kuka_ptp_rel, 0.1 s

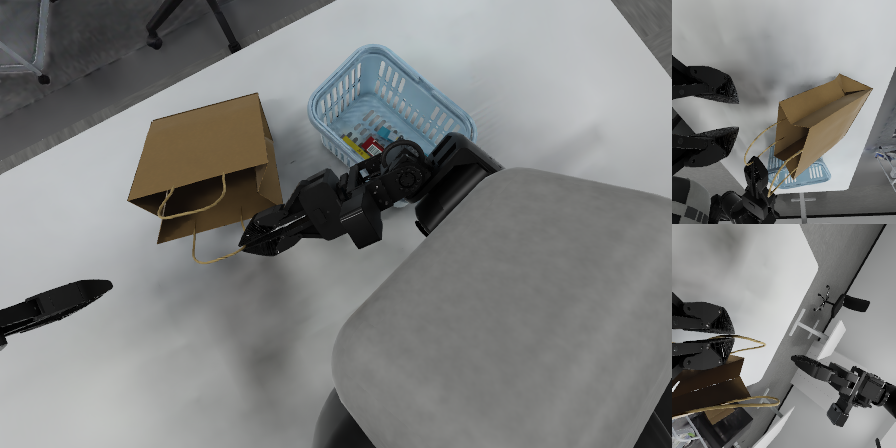R joints 3 -14 31 -133 27 13 66, 291 133 241, 12 93 -35, 87 7 49, 3. L joints 3 112 -5 -99 121 69 -32, 323 328 285, 3 -68 -74, -12 -73 67, 30. Camera 161 56 845, 15 -8 -99, -49 -87 0

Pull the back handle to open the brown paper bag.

R: PTP_REL {A1 -3.69, A2 0.12, A3 -0.22, A4 -0.50, A5 -3.46, A6 5.64, A7 0.96}
R: GRIP(0.0)
L: PTP_REL {A1 -5.59, A2 -1.63, A3 -3.35, A4 0.00, A5 -4.30, A6 0.11, A7 -4.07}
L: GRIP(29.8)
